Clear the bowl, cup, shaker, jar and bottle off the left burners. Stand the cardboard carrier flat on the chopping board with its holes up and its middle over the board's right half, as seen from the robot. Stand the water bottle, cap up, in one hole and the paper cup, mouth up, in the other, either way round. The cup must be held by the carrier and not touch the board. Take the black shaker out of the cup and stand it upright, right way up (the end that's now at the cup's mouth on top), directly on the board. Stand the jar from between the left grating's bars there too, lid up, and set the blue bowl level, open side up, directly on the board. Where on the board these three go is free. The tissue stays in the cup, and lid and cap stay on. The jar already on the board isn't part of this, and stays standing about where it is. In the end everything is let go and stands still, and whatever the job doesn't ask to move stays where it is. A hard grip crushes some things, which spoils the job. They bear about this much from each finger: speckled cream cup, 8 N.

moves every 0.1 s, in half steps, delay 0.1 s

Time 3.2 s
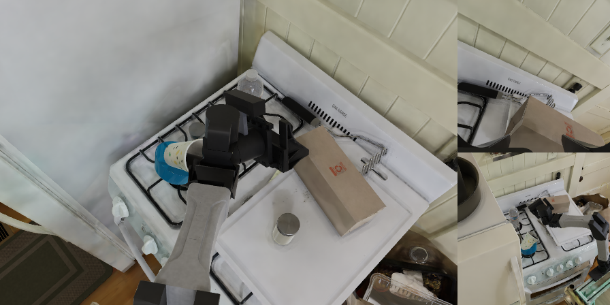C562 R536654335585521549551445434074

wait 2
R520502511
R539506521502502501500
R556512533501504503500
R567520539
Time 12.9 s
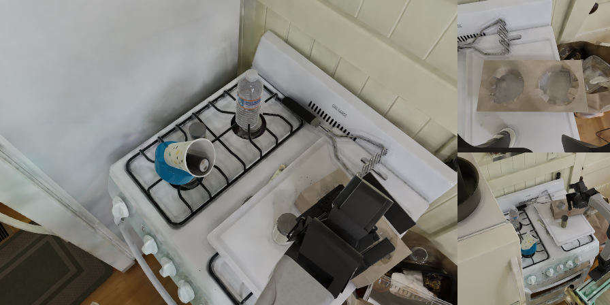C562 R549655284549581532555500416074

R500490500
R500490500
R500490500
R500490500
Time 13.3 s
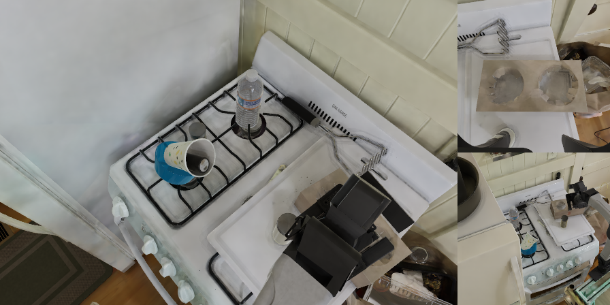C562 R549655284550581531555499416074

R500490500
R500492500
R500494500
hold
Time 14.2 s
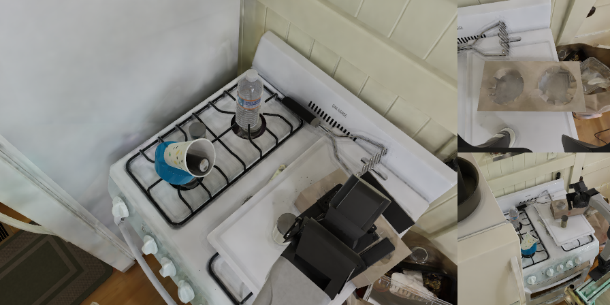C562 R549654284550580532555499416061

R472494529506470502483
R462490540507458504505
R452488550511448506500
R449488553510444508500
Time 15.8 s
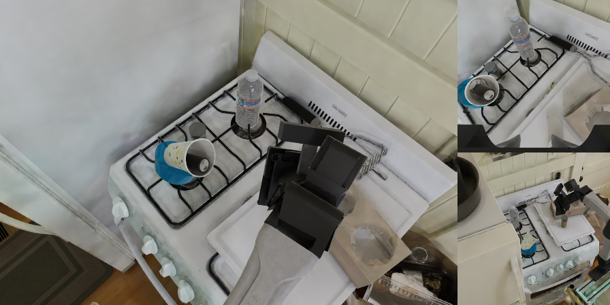C562 R522646308490572569599513501044

R448542542508438509500
R449544540510438509500
R451544541510438508500
R450546538510438508500
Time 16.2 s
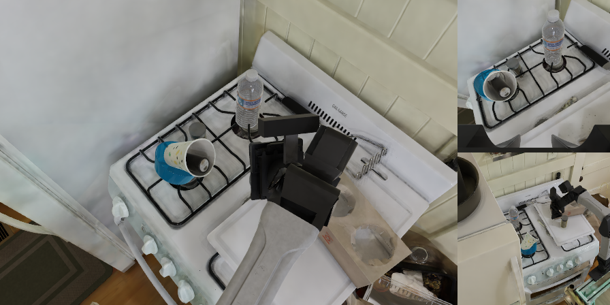C562 R516650314469568567595513530044

R449544540512438508500
R448544538512438508500
R448544536511438510500
R447544533510440509500
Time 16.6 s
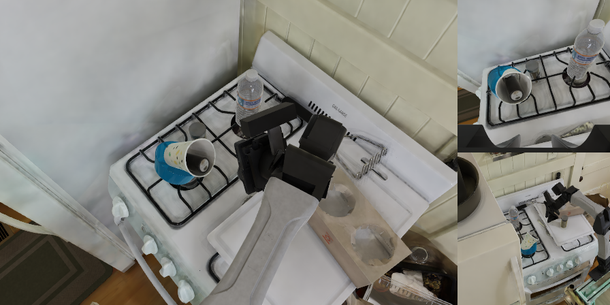C562 R510654321451564559582511557044

R448546529507444511500
R451544522504452512500
R455542515501458511500
R467534504498472512500
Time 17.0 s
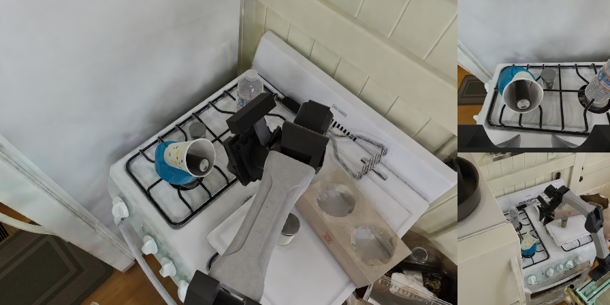C562 R504658326437560548565508576044

R472534501494482511500
R475534500490490511500
R477534505488494511500
R478538510488496511500
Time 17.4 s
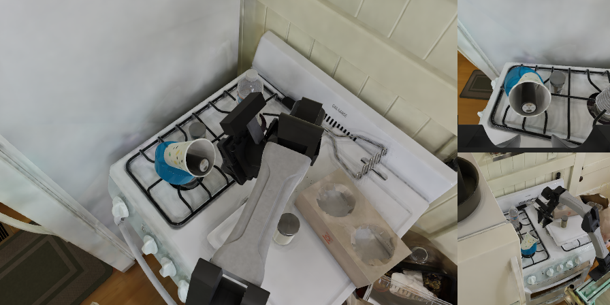C562 R501659326433560543560509580044

R479540508486496510500
R480540508486498512500
R483538507486500510500
R486534504486500510500
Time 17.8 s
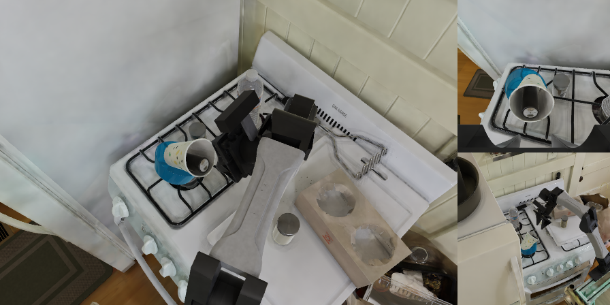C562 R499661328431560541558511581044

R491530503489500509500
R495530503489500509500
R496532501489502509500
R496532501489502509500
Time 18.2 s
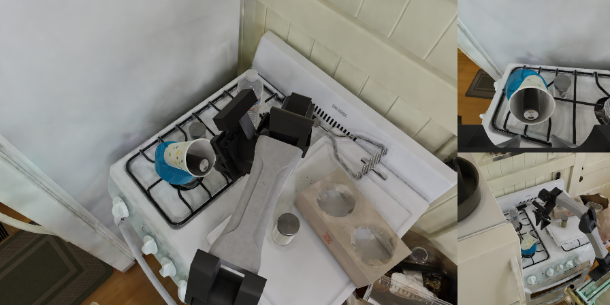C562 R498661328431560540558512581044

R496530501491502510500
R496530501491500508500
R496522499494500506500
R497512497
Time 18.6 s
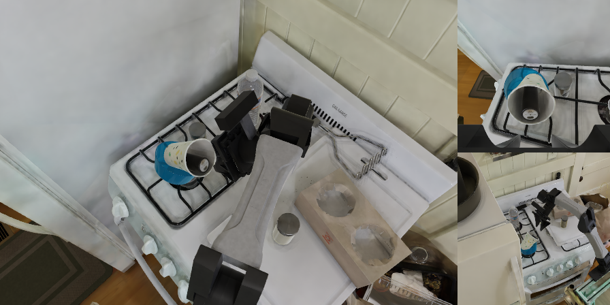C562 R498664328430560538558516580044

R497502497
hold
hold
hold
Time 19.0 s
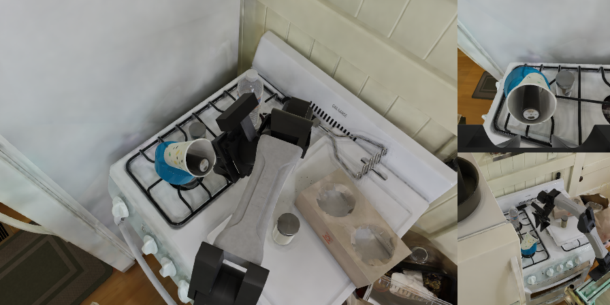C562 R497665328429559538557518580044

hold
R496502501
R491504503500502500500
R487504506
R486494512
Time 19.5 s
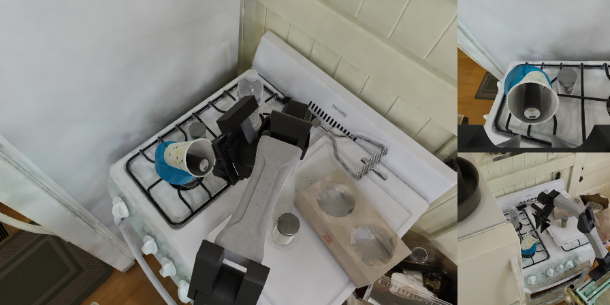C562 R496668327428559536558523579044

R484486516509502497500
R484484516509502497500
R485480514509504497500
R491472514512502496500
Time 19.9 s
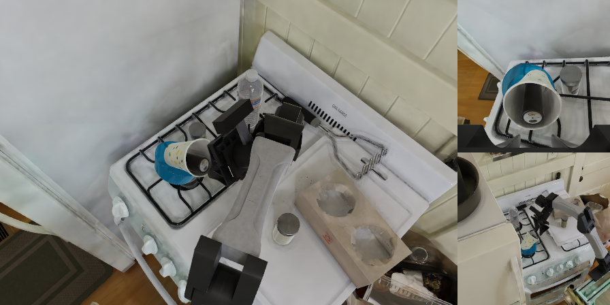C562 R494672328427559535558525577044

R491468514514502496500
R491468516514502496500
R487472513511502497500
R483474513511502497500
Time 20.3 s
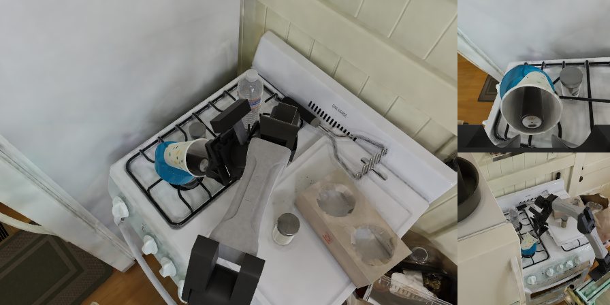C562 R492672329428559536559526577044

R483474513511502497500
R482474515511502497500
R484472516513504498500
R487470515514502496500
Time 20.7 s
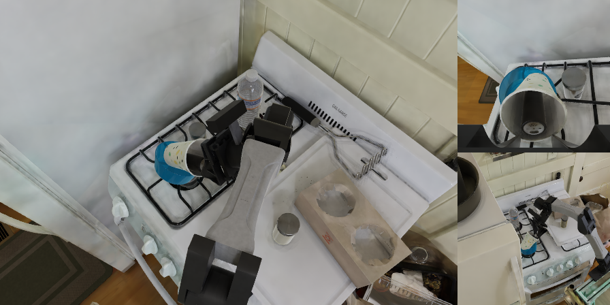C562 R490674330428559537560527576044

R485472514512500496500
R482476515512498496500
R480480515511498497500
R479484512509498497500
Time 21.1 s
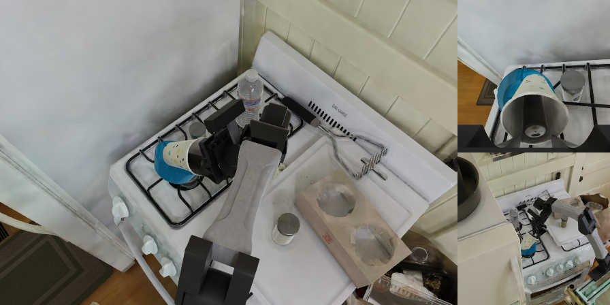C562 R489674331428558538561525575044

R477486513509498497500
R477488513509498497500
R500500500500500500500
R500500500
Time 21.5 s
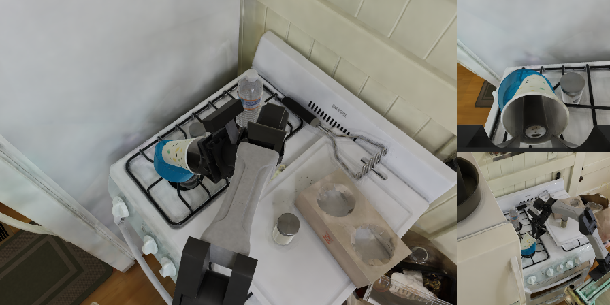C562 R489674332429558540561525575044

hold
hold
R503490497
R508480494500498500500
R508472496505498497500
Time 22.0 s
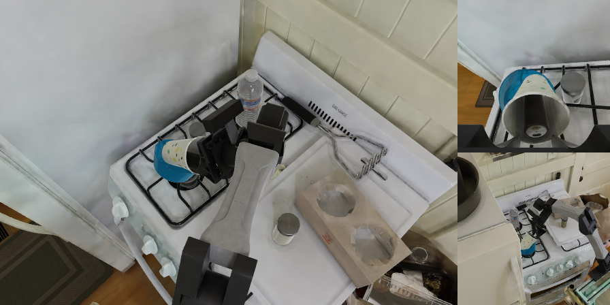C562 R488673331428558538561526575044

R505464497510496495500
R503472499510496495500
R504472501510496495500
R505472504510498495500
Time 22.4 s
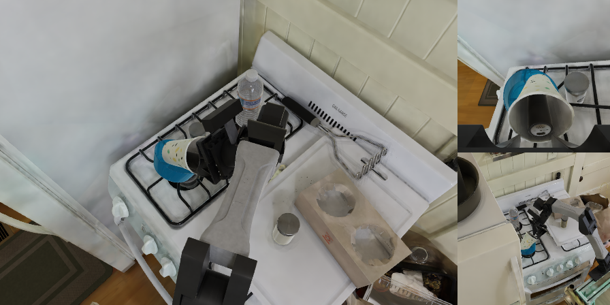C562 R488673330428558537560527575044

R506472506510498495500
R506472506512498496500
R508472507512500496500
R506476506509500497500
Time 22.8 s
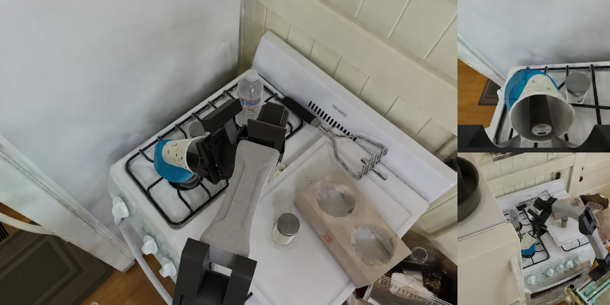C562 R488672330427558537560526576044

R503478505508500496500
R503478505508500496500
R501482503505500497500
R502490501
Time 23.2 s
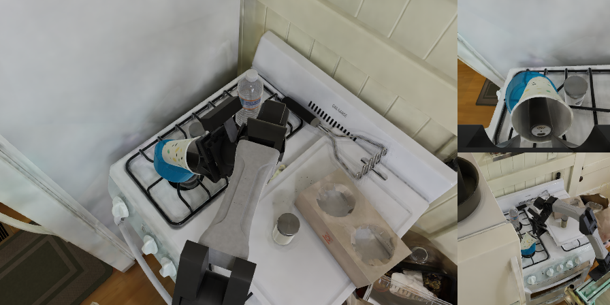C562 R488669330428558539560523577044

hold
R502506501
R502508501
R500506500
R501508498
R501508498
R501508498
R501508498
R501508498
R501508498
R501506498
R501506498
R501506498
R500506500
R505506504501498503500
R508508507503494505500
R511508512504492508500
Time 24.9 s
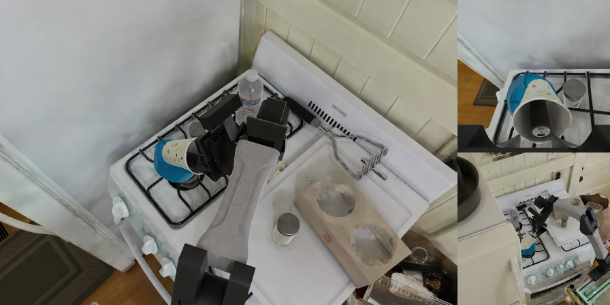C562 R489668331428557539559521578044

R508506513503492509500
R500506506501494509500
R491504503500496506500
R486502504500498506500
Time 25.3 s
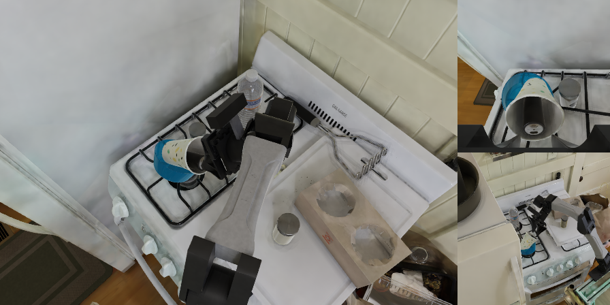C562 R491670332426556538557522579044

R485504506
R485506508
R484508510
R482512511
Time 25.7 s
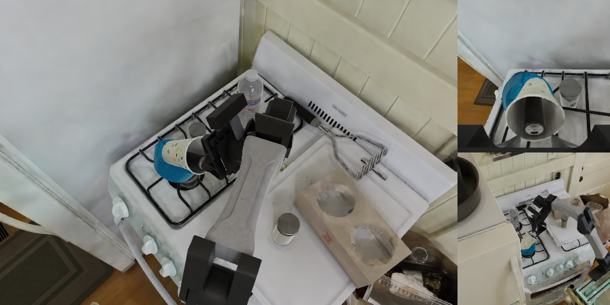C562 R491670332426556538557522579044

R477512512
R473514512
R471512512
R477506512
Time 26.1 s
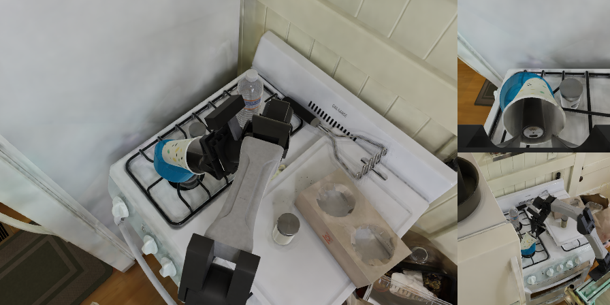C562 R489673333426556538557523579044

R479504512
R475504511
R471506512
R500500500500500500500
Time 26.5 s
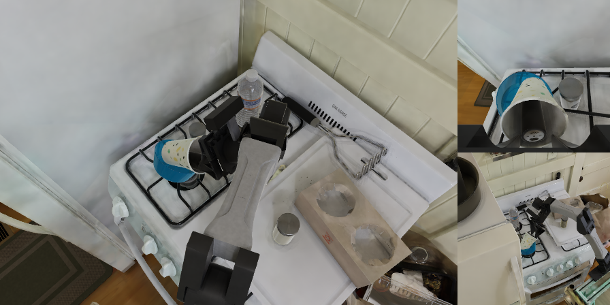C562 R488675334426556538558523578044

R500500500
R504498499
hold
R492498504
R487498506
R485498508
R484500510
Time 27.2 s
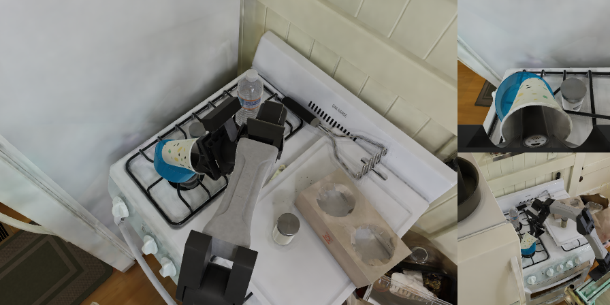C562 R488675334426556538558524578044

R479502512
R475504513
R480504510
R487502506
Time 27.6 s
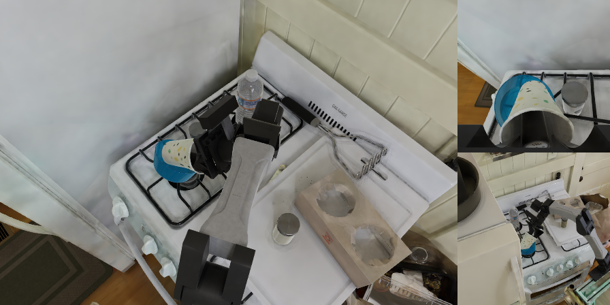C562 R485675335426555538557524579044

R492500504
R495500503
R495500503
R495498503
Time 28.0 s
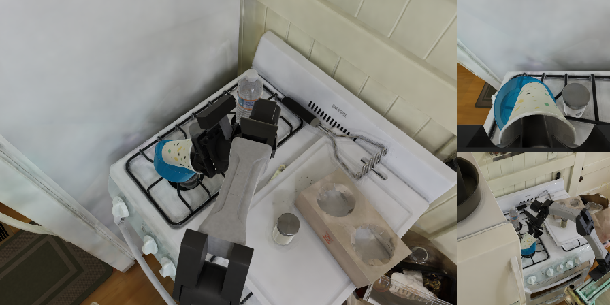C562 R485676335426555538557524578044

R495498503
R495496503
R497494501
R498494499
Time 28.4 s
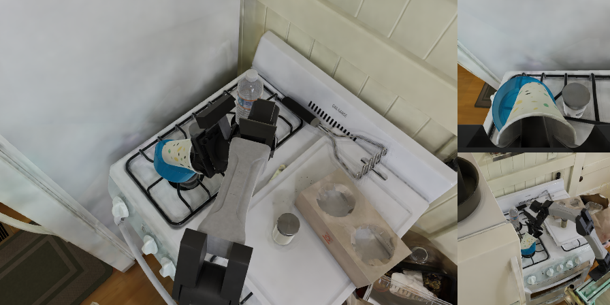C562 R484676336426556538558524578044

R500494500
R501494498
R501494498
R501494498
R501494498
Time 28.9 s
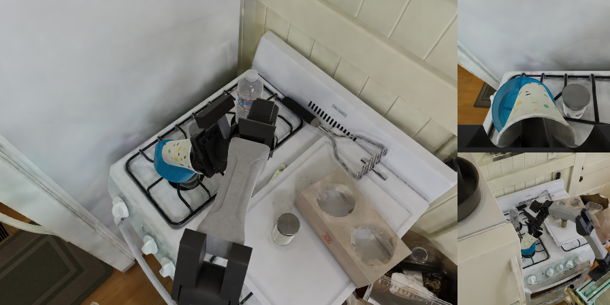C562 R484676336426556538558523578044

R500498500
R500500500
hold
hold
R500500500497500501460
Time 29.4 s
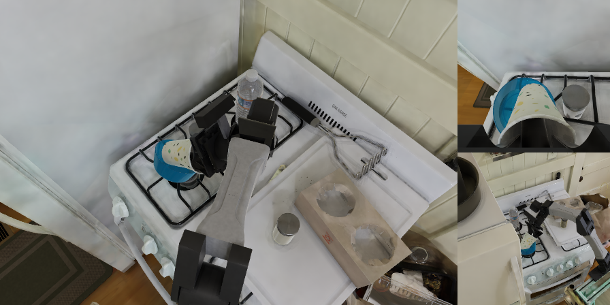C562 R484675336426556538558523578044

R500500500497500501460
R500500500500500500466
R501500503500500500466
R499502502500500500466
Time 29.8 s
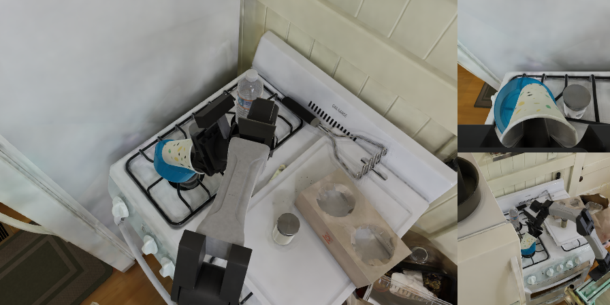C562 R484675336426556538558523578034

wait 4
R509492497
R518484491
R528474484503498499490
R534472480
R545472473511492491490
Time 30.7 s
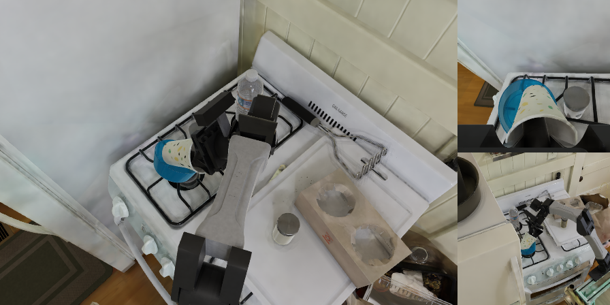C562 R486671335426556538557522579034

R550474470520488485490
R552472464526480477490
R552460462535476471490
R554446459540472467490
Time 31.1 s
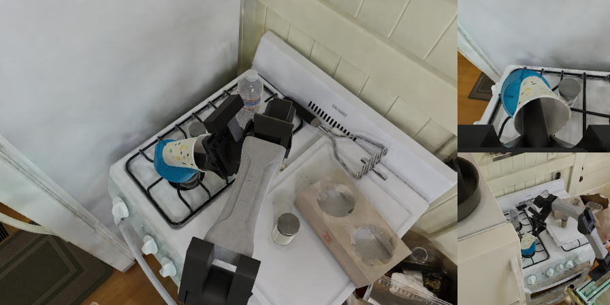C562 R493669331428559538553510584034

R556440457545472466490
R552450452535474463490
R545466445525476462490
R529488436503486459490
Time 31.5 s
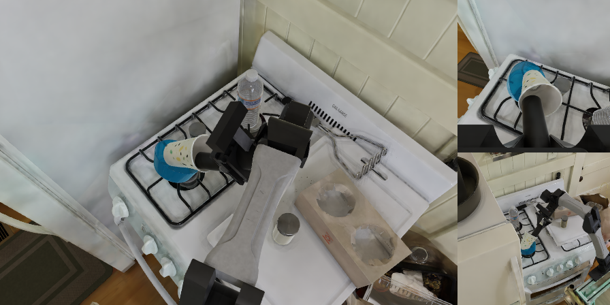C562 R501661325435563542542485589034

R519502428486494458490
R518506420476504456490
R518504420473508453490
R519502416474512451490
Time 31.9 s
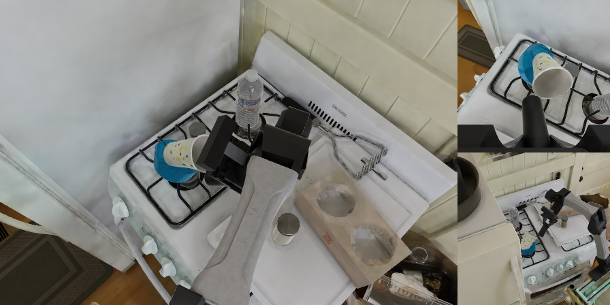C562 R504660315449579535537483591034

R525500416472516451490
R532496414474520450490
R538494416476522450490
R541490412479524449490
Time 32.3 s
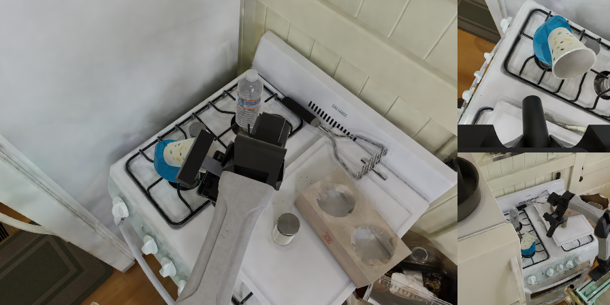C562 R505659303472592527538485591034

R543486413481524448490
R544480416484524446490
R546476416486526445490
R547476421486526447490
